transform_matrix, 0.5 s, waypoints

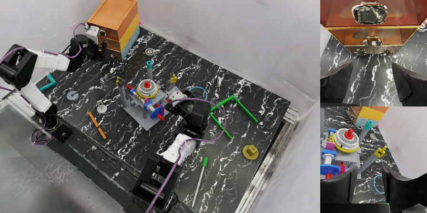R 351 -119 230, 39 92 -9, 81 -30 50, 50. L 404 370 119, 89 25 -38, 27 -96 0, 80. Camera -167 -423 1105, 42 31 -85, 60 -80 1
right matrix: -0.435 0.810 0.392 0.351 0.270 -0.298 0.916 -0.119 0.859 0.505 -0.089 0.230; gripper: 0.050
left matrix: 0.369 0.272 0.889 0.404 0.105 -0.962 0.251 0.370 0.923 0.001 -0.384 0.119; gripper: 0.080

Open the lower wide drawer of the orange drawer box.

right matrix: -0.439 0.811 0.387 0.350 0.267 -0.293 0.918 -0.119 0.858 0.506 -0.088 0.230
left matrix: 0.372 0.273 0.887 0.424 0.110 -0.962 0.250 0.375 0.922 0.004 -0.388 0.118
